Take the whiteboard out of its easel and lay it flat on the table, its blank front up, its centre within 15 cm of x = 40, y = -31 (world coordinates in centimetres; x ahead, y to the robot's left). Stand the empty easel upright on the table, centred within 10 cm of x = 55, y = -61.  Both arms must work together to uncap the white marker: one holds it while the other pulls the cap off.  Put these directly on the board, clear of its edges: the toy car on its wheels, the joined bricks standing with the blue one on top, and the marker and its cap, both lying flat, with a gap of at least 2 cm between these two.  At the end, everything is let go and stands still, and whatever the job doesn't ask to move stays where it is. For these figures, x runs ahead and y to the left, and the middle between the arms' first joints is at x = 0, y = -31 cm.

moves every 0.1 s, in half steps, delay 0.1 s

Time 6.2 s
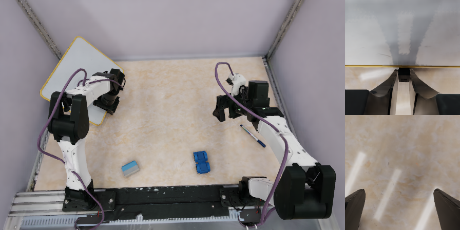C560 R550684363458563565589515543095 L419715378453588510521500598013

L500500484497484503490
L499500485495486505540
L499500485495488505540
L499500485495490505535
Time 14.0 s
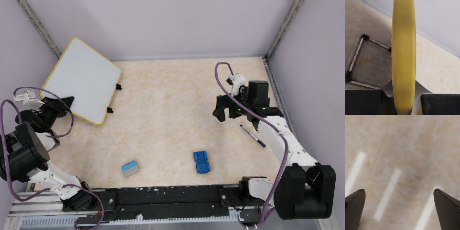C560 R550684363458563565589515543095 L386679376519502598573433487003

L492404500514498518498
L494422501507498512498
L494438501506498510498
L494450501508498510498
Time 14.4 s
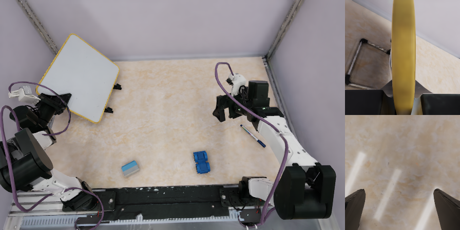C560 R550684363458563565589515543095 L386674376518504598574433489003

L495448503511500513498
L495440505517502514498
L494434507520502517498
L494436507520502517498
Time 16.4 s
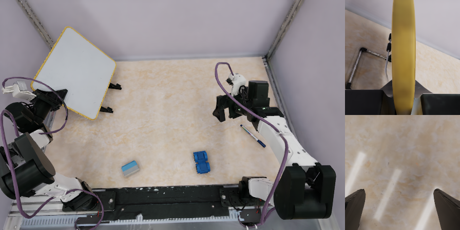C560 R550684362458563565589515543094 L385667376518501598577438487003

R452542392469516482492 L601516490480530472498
R448546366462524478500 L633522485472540462498
R453550357457532473500 L656524478467546457498
R462560355454540470500 L659528471462548454498
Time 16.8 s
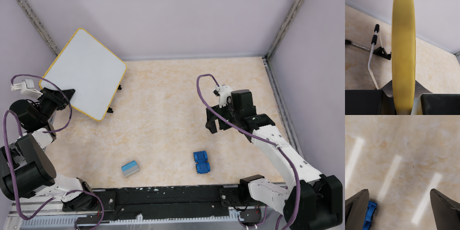C560 R539689347463573557590513542086 L396667377529504596571432481003

R470566353453544466500 L656540468458544453498
R478568353453548464500 L653548465452544451498
R486560371459548465500 L651560463450542453498
R492552389464548469500 L652570459445542454498
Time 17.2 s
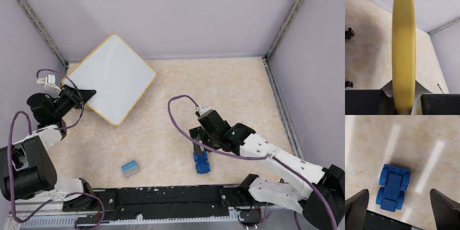C560 R528697323478589540594508534086 L418668376550508586554420475003

R503524437481540479500 L650588461441542457498
R508502477495532488500 L648598460436542460498
R507486504503524497500 L642600459437542464498
R505482514507516498500 L640592460440540467498
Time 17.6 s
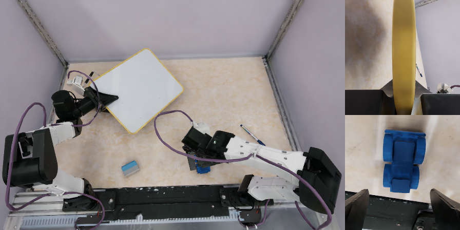C560 R528704311494595529598500521086 L440678373569515571536408485003

R503482513506510499500 L633582461446540468498
R501482513507508498500 L630572464450540469498
R502486511504506499500 L599564473463532474498
R502490507 L571560478474524479498
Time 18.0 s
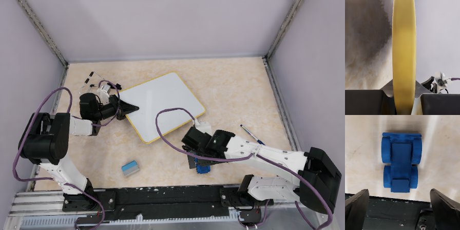C560 R528703312495595531599500516086 L459693369582522553523403504003

R506498501 L538536480485516484498
R504500499 L519516482490510489498
L513494482494508490498
L513488482496510493498
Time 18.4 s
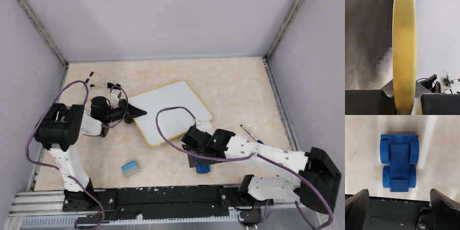C560 R528702312496595532599499515086 L465700369585521548519402509003

L513494481491510494498
L513498479489510493498
L512500478489508495498
L506502483491506496498
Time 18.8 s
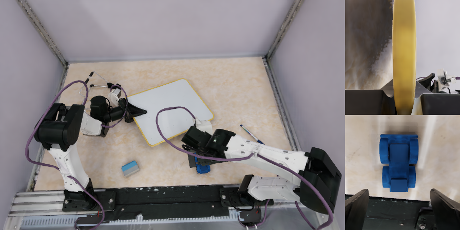C560 R528702312496595532599499515086 L465698368586519547517402508003

L505504487494504499498
L502506490
L502506492
L501506494
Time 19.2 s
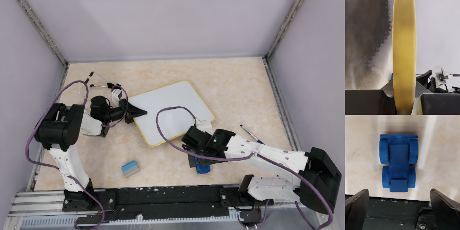C560 R528702312496595532599499515086 L466698367588518545516402510003

L499506496
L499506496
L499506498
L499506498
L499504498
hold
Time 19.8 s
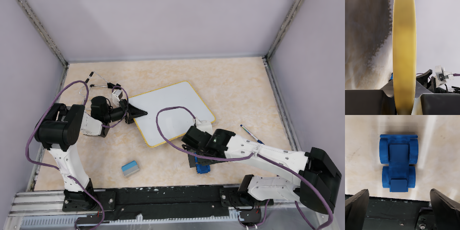C560 R528702312496595532599499515086 L466698367588519544516402511003

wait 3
L499498504
L499498504
L499498504
hold
hold
R497530503 L499512504
R496562509 L499526504
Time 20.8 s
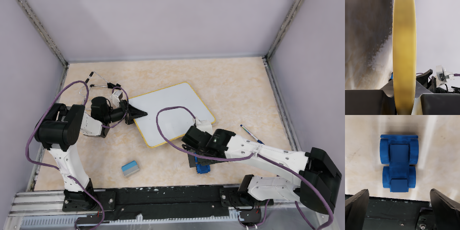C560 R528702313496595532599499515086 L466699366588519544516402512003

R498574510500500498491 L499540504
R505576505497498495491 L500552502
R501560504499498496494 L500546502
R498548508 L500528502
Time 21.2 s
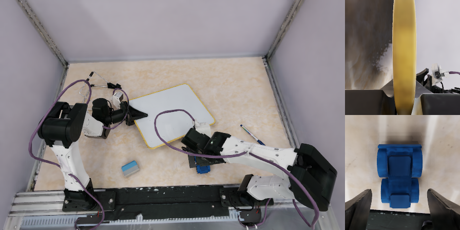C560 R527710314496594532599500514078 L466703366588519544516402512003

R501538502 L500518502499498506540
R509530498 L500518502496498509540
R512522495497498495500 L501512504494498517540
R514520493497498495500 L502504509491498520510
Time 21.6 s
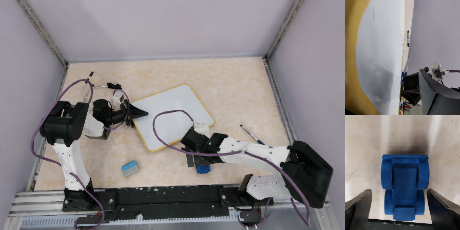C560 R526713316494594534599501514077 L466704366588520544517402511042

R515520489496498493500 L503502511489498526506
R515520487496498493500 L503510513487496528500
R513516489496498493460 L500526508482496533500
R510512492497498495460 L498538501477496536500
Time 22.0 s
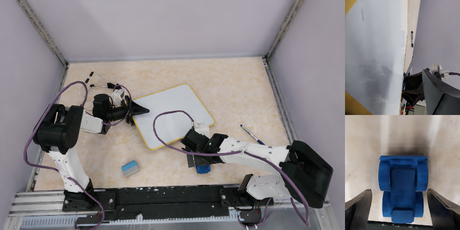C560 R527714316495594534599501514072 L467701367586528543525404512050

R505506495499498498460 L494542499476496537514
R503506497499498498460 L495540497476498539514
R505506495497500497460 L489540493475498541510
R505504495499500498460 L485540492474498545500
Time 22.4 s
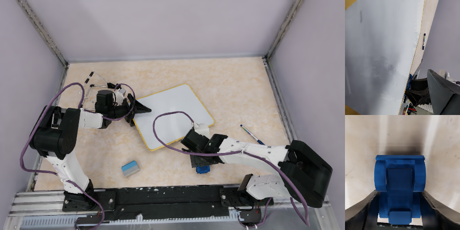C560 R527714315495594533599500515054 L468703367581543541538410520064

R505504495 L477542486472498547500
R505504495 L470542480471498551500
R505504497 L456540471472500547500
R505504497 L443538463473500543500
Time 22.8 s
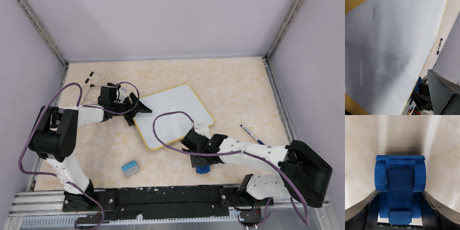C560 R527714316495594533599500515054 L466706367571561536553420528064

R505504497 L432530457479500534500
R505504497 L429524454483500527500
R505504495 L420518456487500518500
R505504495 L419518453488500514500
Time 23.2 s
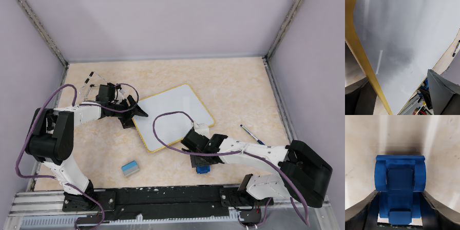C560 R527714316495594533599500515054 L460708364563571532563430532064

R505504495 L442524453487502509500
R505504497 L467526457486504507500
R505504497 L487528460484506504500
R505504497 L493528461483504504500
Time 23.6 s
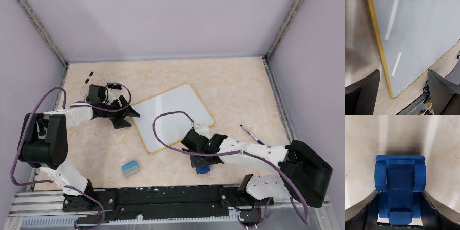C560 R527714316495594533599500515054 L452707363560572535565431532064

R505504497 L493528463483504502500
R505504497 L493528463481504502500
R505504497 L494524468483502502500
R505504495 L494520476485500501500
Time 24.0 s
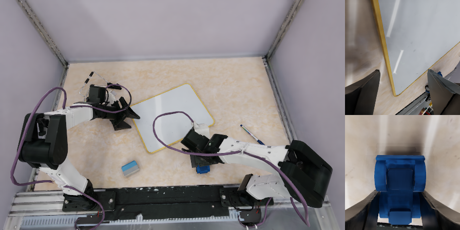C560 R527714316495594533599500515054 L452708360560574532566432532064

R505504495 L496516484489500502500
R505504495 L496512493494500501500
R505504497 L499508498
R505504497 L500506502
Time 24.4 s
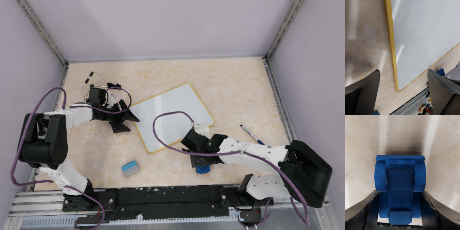C560 R527714316495594533599500515054 L451709357559575528567434535064

R505504497 L501504502
R505504497
R505504497 L501498504
R505504497 L501498504
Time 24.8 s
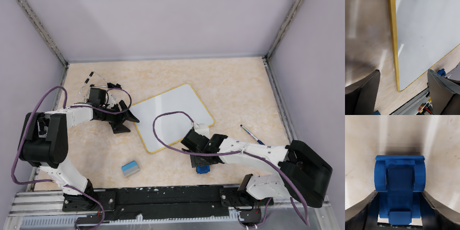C560 R527714316495594533599500515054 L451710357559576527567435536064

R505504495 L501498504
R503504495 L501498504
R505504495 L501498504
R505504497 L501498504
R505504497 L501498504
R500482502501500502490 L481454502508498500480
R492462506504500507490 L459412500516496502480
R492428515504500507490 L419402513537488509485
R488394524504498507490 L388400528560480517500
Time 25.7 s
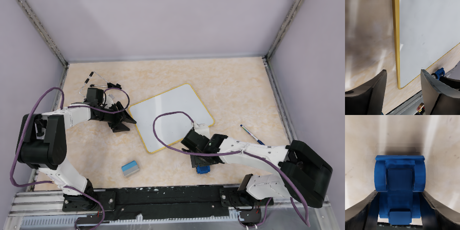C560 R528714315496594533599499515054 L447707357558575530566434536045

R469382577506492508490 L376428537572476524500
R455386623506486508490 L372464535571474528500
R454414653503480503490 L372480543572472532500
R455440658499472498490 L369474556580470534500
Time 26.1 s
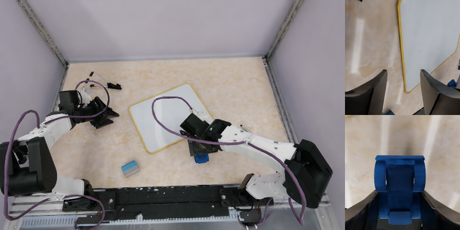C560 R524701326494594533599501516054 L429697360548566558566430525044

R448454660500468500490 L369462563586470537500
R445458664501466502490 L370448567587470538500
R443470667505466505490 L377440567586472537500
R444482668505468505490 L381436566582474537500
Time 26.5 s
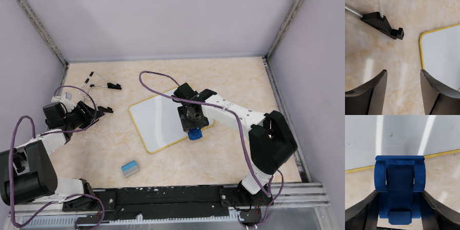C560 R518700350494596528597498526054 L411698365529549582571432515044

R447492664507470506490 L398444555572478532500
R448494660509472506490 L414442547565482528500
R458498630511476507490 L446440534552490523500
R467500601511480507490 L471440524539494516500
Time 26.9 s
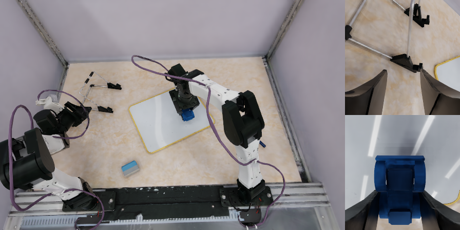C560 R510706375491596526593498537054 L396697372515528595578438507044

R480504557509486506490 L488448514526498511500
R485504537508492508490 L496464507517498506500
R487498528510496509490 L498476501512496503500
R487494530512498511490 L496480501510496502500
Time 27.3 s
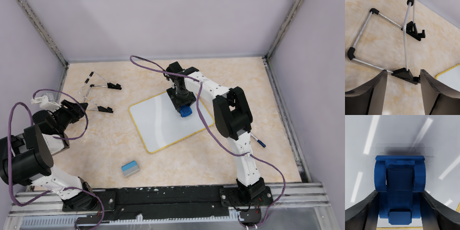C560 R509712381491597524590498543054 L394692374513519597581441500044

R489498526512498509490 L496484501508496502500
R490500524510500509490 L495486503506496501500
R490500524510500509490 L496490501
R490498524511500507490 L496496499
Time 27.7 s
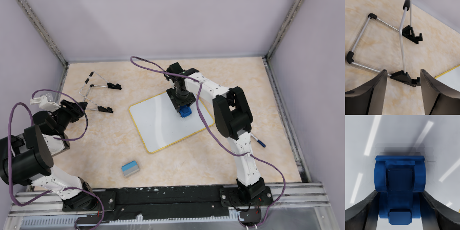C560 R508713382489596525590499544054 L394690374513515598581442498044

R490498524511500507490
R490498522509502506490
R490498522509502506534 L498496501
R492498523509502506534
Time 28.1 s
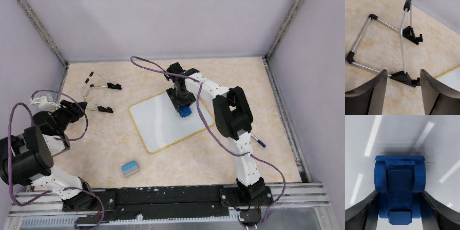C560 R508713382488596525589499545054 L394690374512515598581442499044

R493498521509502504531
R493488519507502504500
R496480517507502504500
R497482512
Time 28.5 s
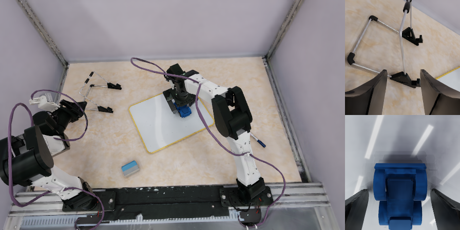C560 R507715383487596527590499545087 L394690374512515598581442499044

R498482510
R498482508
R497482505
R497482505
R497484505
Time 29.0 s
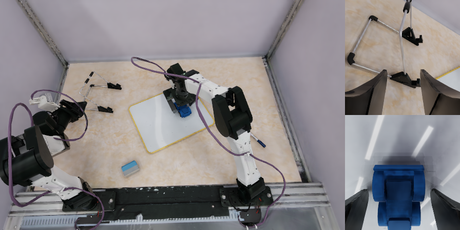C560 R507715384487595527590499544087 L394690374512515598581442499044

R497486503
R500488500
R500492498
R500494498
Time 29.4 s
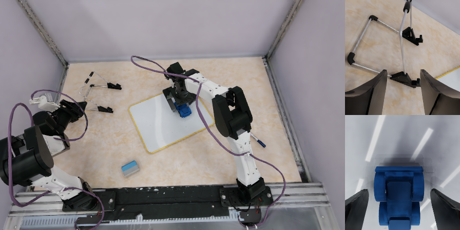C560 R507714385486595528590500544087 L394690374512515598581442499044

R500494498
R500494498
R500494498
R500494500
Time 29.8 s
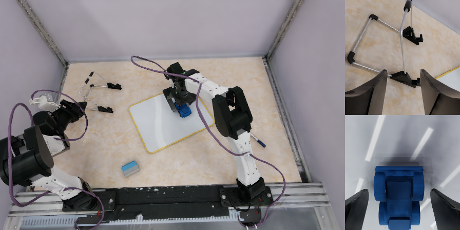C560 R507714385487595528590500544087 L394690374512515598581442499044

R500494500
R500494500
R500494500
R500496500
hold
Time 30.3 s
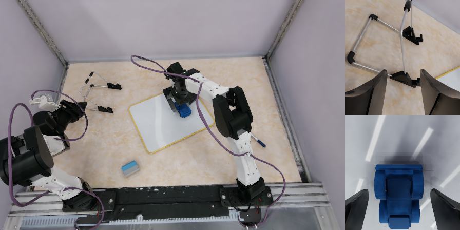C560 R507713385486595529590500544087 L394690374512515598581442499044

hold
R500504498
R500504498
R500504498
R500504498
R500504498
R500504498
R500504498
R500472502503500503500 L504500534
R497440505509500506500 L506500567
R500418498509500506500 L506504586498498500490
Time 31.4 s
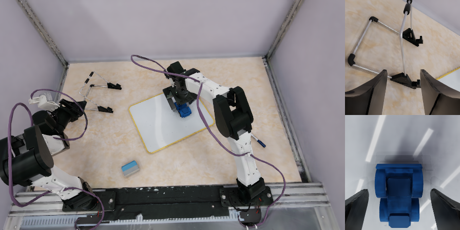C560 R507712385486595529590500544087 L393689376511514598582443499044

R504404493509500506500 L510520585495498497490
R515398481505498503460 L506532561491494496493
R526404469500498500460 L500534549491494496500
R574446450493492494460 L499530529491496496500
